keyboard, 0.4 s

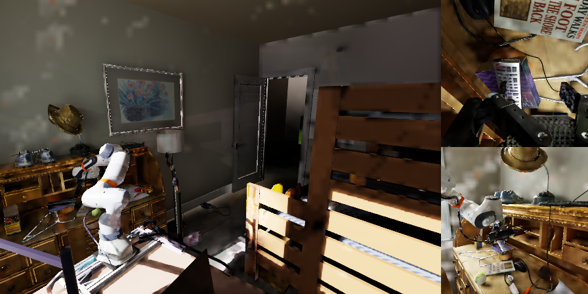R -1178 761 1562, -47 88 -1, 37 19 -91, 70. Camera 919, 0 23 97, 100 0 0

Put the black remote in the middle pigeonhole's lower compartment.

> a8 f6 w7 k7 q6 j6 z2
